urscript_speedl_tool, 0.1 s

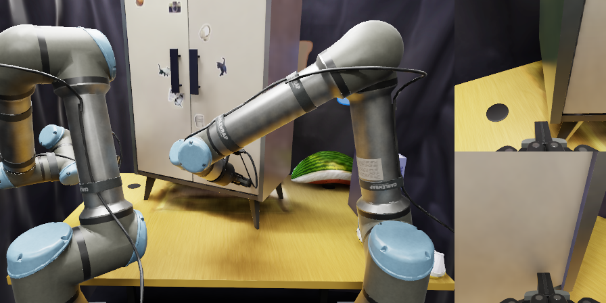R 71 403 989, 64 50 59, 68 0 -74, 0. L -422 393 1188, 39 50 77, 89 0 -45, 1. Camera 582, 0 28 96, 100 -1 0

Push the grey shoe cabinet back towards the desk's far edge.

speedl(in_tool([0.063, 0.046, 0.069, 0.14, 0.00, -0.04]), a=5) # right
rq_move(254) # right
speedl(in_tool([0.000, 0.000, 0.000, 0.00, 0.00, 0.00]), a=5) # left
rq_move(255) # left
